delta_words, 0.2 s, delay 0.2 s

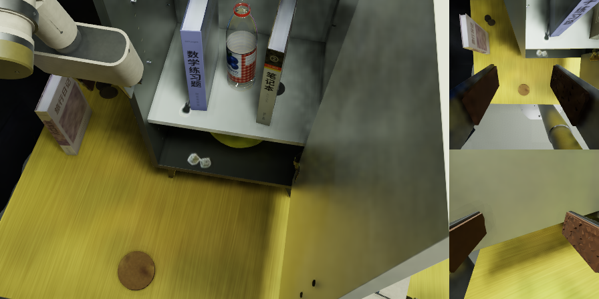R 213 915 186, -90 6 43, 44 18 88, 84. L -183 545 399, 4 95 30, 98 1 -19, 58. Camera 1107, 0 89 46, 100 0 0

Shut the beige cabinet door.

R right 0 L left 105 up 6 away 5 tipnear 8 ccw 1 tipleft 1 open 1
